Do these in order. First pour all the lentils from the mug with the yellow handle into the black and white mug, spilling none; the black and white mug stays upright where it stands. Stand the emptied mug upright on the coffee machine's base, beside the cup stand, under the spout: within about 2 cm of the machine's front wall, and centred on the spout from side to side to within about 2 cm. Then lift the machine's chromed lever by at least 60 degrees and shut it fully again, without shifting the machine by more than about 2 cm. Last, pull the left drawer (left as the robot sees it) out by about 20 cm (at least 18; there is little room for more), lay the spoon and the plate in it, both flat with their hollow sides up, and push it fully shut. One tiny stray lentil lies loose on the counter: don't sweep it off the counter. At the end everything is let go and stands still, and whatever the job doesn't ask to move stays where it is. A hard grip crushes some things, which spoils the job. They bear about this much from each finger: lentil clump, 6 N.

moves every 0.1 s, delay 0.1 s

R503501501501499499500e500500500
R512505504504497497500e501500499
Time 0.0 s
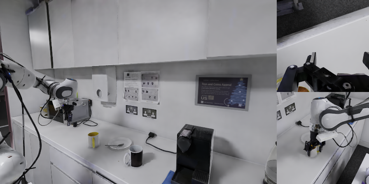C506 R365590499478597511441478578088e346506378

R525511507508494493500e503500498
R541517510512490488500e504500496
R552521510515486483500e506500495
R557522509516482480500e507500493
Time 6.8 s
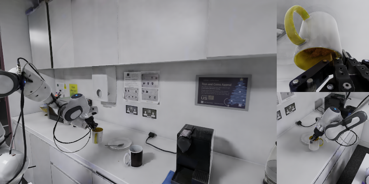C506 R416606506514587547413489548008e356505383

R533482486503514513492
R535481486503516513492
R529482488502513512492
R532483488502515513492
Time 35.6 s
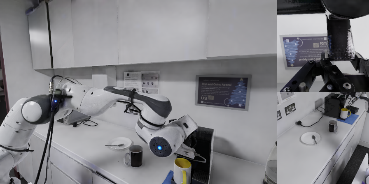C506 R565559423556505583417497556044e414530385

R484543478
R487541482
R491536486498500498490
R493528490499500497490
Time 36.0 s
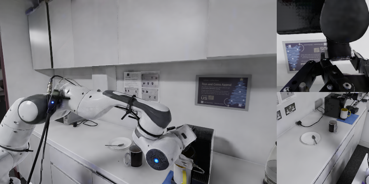C506 R562568418556507583417496556044e413529384

R495521492500500496490
R496518493499500495490
R496517494499500494490
R496522494499500495490
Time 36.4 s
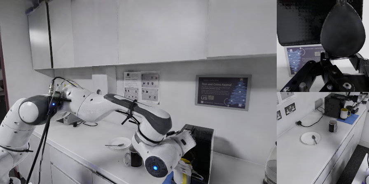C506 R561573417556507583417495556044e414530383

R496526494498500495490
R496530494498500495490
R496535494498500496490
R496539494497500496490
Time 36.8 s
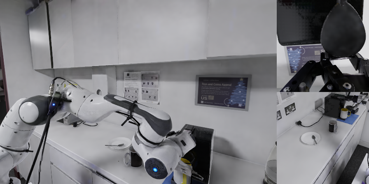C506 R561572417556506583417495556044e414530383

R496542494497500496490
R496545494496500497490
R496541494496500496490
R496536494495500496490
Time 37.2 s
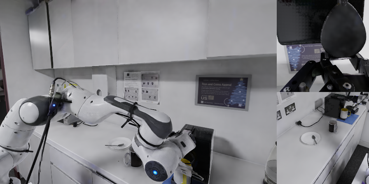C506 R561572417556503583417495556044e414530383

R496527494495500496490
R496517494495500496490
R496511494495500496526
R496505494495500496526
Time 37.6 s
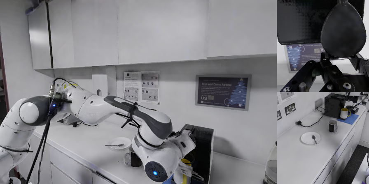C506 R561572417556503583417496556044e414530383

R495500494495500497526
R493491495496500497519
R483484488498499497510
R474482480499499498500
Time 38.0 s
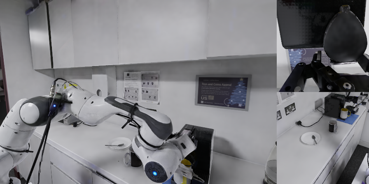C506 R562575416557506582418497557070e414530383

R461480473
R450478470
R440476471502499499500
R445477479502498498500
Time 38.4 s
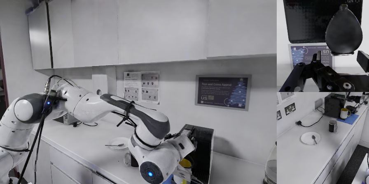C506 R557573408558508581419497559070e410526382

R439479487500499499491
R435482493499500499491
R429484496497502500494
R436485497497502499500
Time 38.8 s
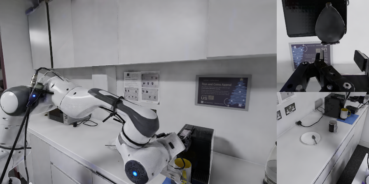C506 R546570405559510580420494560061e400519381

R435488499495504500490
R437491500494505500489
R439494501493505500492
R442494501493504500500
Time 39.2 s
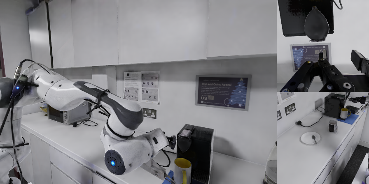C506 R536569404563516576424494564050e389513381

R453493501495502498500
R458495501496502499492
R462498500496502499492
R465500501495502500494
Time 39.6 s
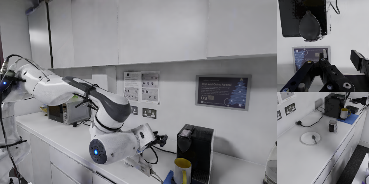C506 R527569404566521572427496568046e379509382

R467499502496501499500
R468497503496500499500
R470497503497500499500
R472499502496501500500
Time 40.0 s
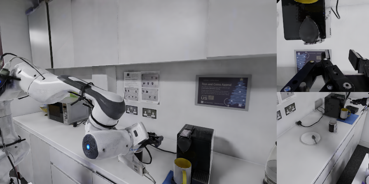C506 R523570403568525569430497571042e374507382

R475501502496502501500
R477500503497501501500
R479498504
R480497504
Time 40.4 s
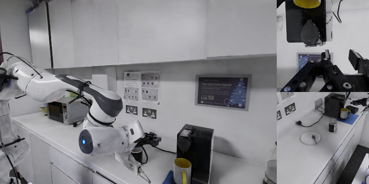C506 R521571403570530565432499573042e371507382

R481497503
R482497503
R484496503
R487496503
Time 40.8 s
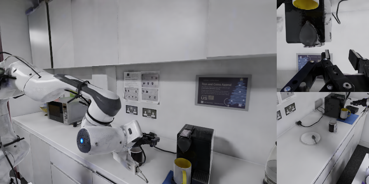C506 R519571403570530565432499573042e369506382

R492497502
R497499501
hold
R502501501
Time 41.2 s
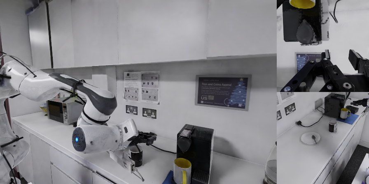C506 R516570403570530565432499573042e365506382

R503501500
R503501500
R504501499
R504501499
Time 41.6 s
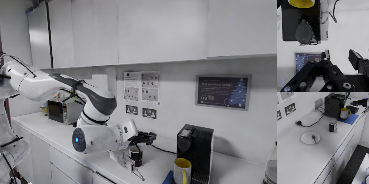C506 R516570404569529566431500572042e365506382

R504501499
R504501499
R504500499
R504499500
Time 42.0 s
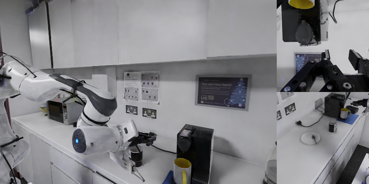C506 R516571404569529566431499572042e365506382

R503498500
R502498500
hold
hold
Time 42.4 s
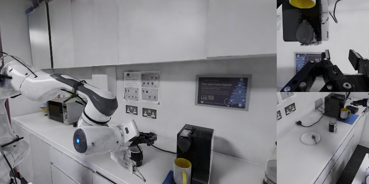C506 R517570403569529566431500572042e366506382

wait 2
R498501505500499501500e499500500
R493502520499496502500e497500502
R485503541497492504500e494499504
R473506566495487507500e490499506
R459507589493482509500e484498508
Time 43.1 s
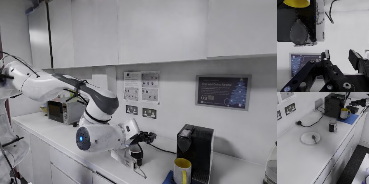C506 R515571410565531569427500569042e366506383

R443507606490479510500e477498509
R426508615486477511500e470498509
R409511619482476510500e463498508
R429508579486485507500e467498504
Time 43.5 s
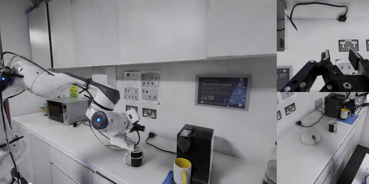C506 R501574445542544580412497547042e364506386

R419510576483485504500e463499502
R404513576480483502500e459500500
R380517586475479500500e453501499
R407512562480486498500e460501498
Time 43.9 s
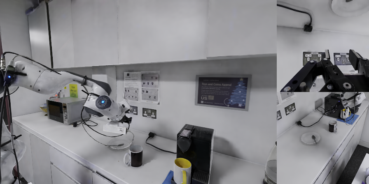C506 R476578475519559578403498526042e356505388

R398512557479486494500e457503495
R389515549477484490500e454505491
R370519551474481485500e449507488
R402513534481488486500e458506488
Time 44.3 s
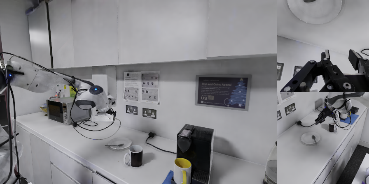C506 R442582498505575566400504503042e347506388

R398512527483488482500e455508484
R395514518484486478500e454511479
R380517516484483473500e452513474
R369518513487482468500e450516469
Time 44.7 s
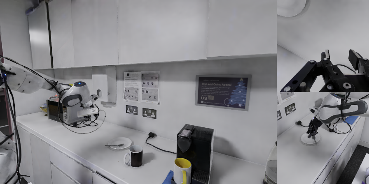C506 R407586512506586550404518481042e337508385

R371517504492482466500e450519463
R380517494496482466500e453521460
R393517486500482467500e457522458
R406517482503483469500e463523459
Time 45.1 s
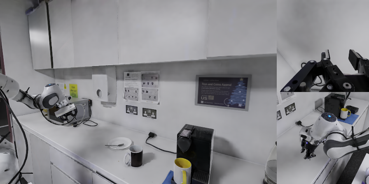C506 R359593517523587543423544453042e325512376

R417517479505484472500e468523460
R429516478507485475500e473522463
R441515479508486479500e477521466
R454513481508488482500e481519470
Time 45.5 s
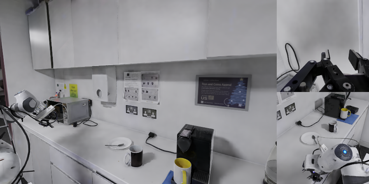C506 R334597513534580549444559443042e319516368

R468511484507491486500e484517476
R483507489506494490500e487513482
R495504494505497494500e490510488
R503502498504499496500
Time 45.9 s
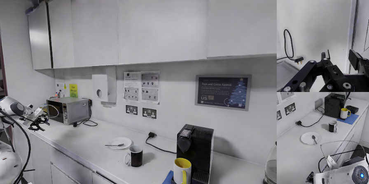C506 R321600508538574556458568439042e316519362

R505502500504500498500
R505502500503501498500
R505502500503501498500
R505502500503501498500
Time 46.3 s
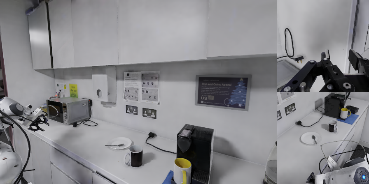C506 R321600508538573557459568439042e315519361

R505502500503501498500
R504501500503501498500
R503499500
R502498501
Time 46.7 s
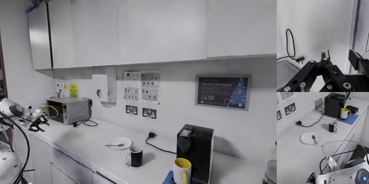C506 R322601508540571558460570441042e314520361

R501498501
hold
hold
hold
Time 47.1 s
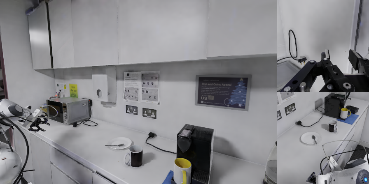C506 R323601508541570558460571442042e313521360

hold
R498501500
R498501500
R498501500
R498501500
R498501500
R498501500
R498501500
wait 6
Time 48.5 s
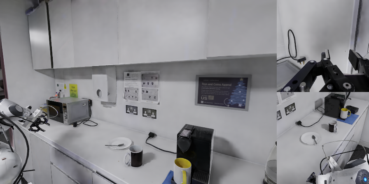C506 R322601508540570558460571442042e313521361

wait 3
R500511500
R500523500501500499500
R501537501
R504546502503500498500
R507550503504501497500
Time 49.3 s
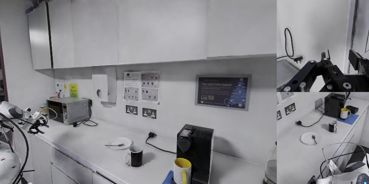C506 R320607508540570559460571442042e311522363

R508537503504501497500
R509534503504501497500
R509530504504501497500
R509529504505501496500
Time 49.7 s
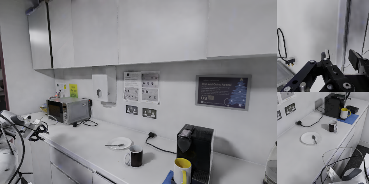C506 R320620508540570560461572442042e305524368

R510527504505501496500
R511522504505501495500
R512514503504501496500
R511510503504501496500
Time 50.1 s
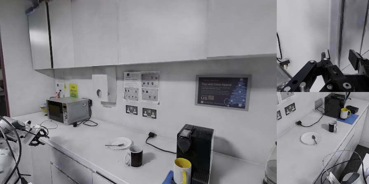C506 R319629508540569561461573443042e300528372

R511509503504501496500
R510509503504501497500
R510509503504501497500
R510509504504501497500
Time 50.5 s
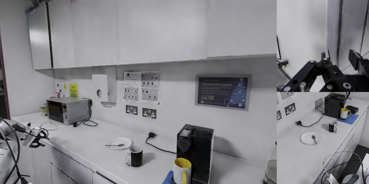C506 R319632508541568562462574444042e298530373

R510509504503501497500
R511508504503501497500
R510505504503501497500
R510502504503501497500
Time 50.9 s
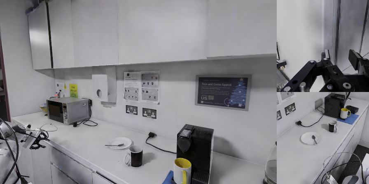C506 R320635508541567562462574445042e296532374

R509500503503501497500
R508499503503501498500
R508499503503501498500
R508500503502501498500
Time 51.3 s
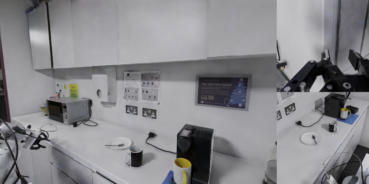C506 R320635509542566562463575445042e295533374

R506500502
R504500501
hold
hold
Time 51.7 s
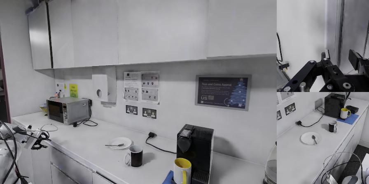C506 R322635510544564563464577447042e293535374

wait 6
R499501499
R499501499
R499501499
R499501499
R499501499
hold
hold
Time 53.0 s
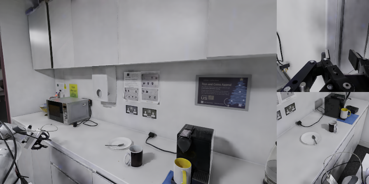C506 R322635510544564563464577447042e293536374

hold
hold
hold
hold
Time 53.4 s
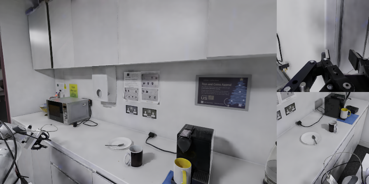C506 R322635509543565563463576447042e293535374

hold
R500514501503500498500
R500529502506500496500
R501528503507501496500
R508532509510501493500
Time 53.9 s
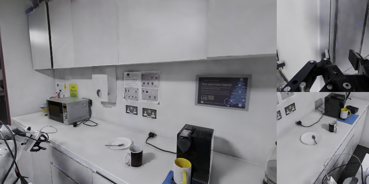C506 R320640508542565563464576446042e291538374

R510533514512502492500
R509525515511501493500
R511522520510501494500
R511520524509501495500
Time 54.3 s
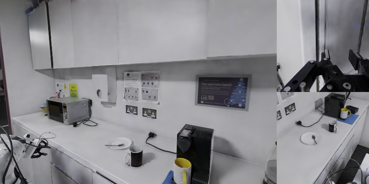C506 R322651508546559567468581451042e283551376

R512518528508501496500
R513517530506501497500
R513514530505501498500
R512512527504501499500
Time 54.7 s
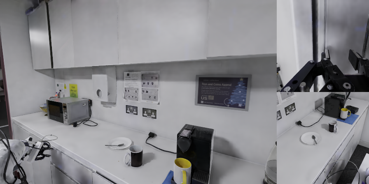C506 R326656513548555568470583454042e279560380

R508509521504501500500
R505509518503500500500
R504509515
R503508513
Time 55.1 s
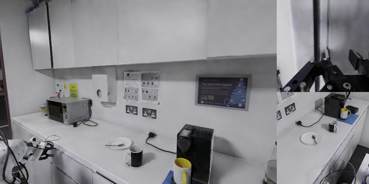C506 R328657517548555569470584454042e277563385

R502509511
R501510510503501499500
R501512508503501499500
R501514508
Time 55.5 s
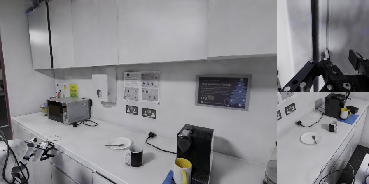C506 R329659518547555569470584454043e277564386

R501515508
R501515507
R501515507
R501515507
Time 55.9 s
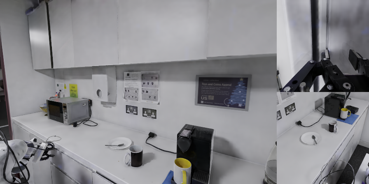C506 R329659518548554569470584455043e277566386

R500514506
R500514505
R500513504
R499512502
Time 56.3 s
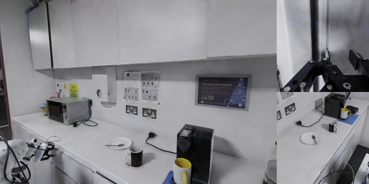C506 R329660519548553570470585456043e276568386

R499511501
R499511500
R498511499
R495510494497500502500
